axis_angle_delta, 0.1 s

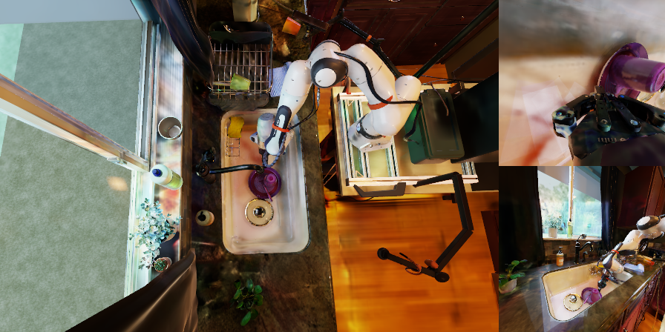R 486 126 -196, -1 51 -86, 0 86 51, 3. Camera 569 446 1233, 0 -22 -98, -100 0 0

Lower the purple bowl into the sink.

gripper: 0.3
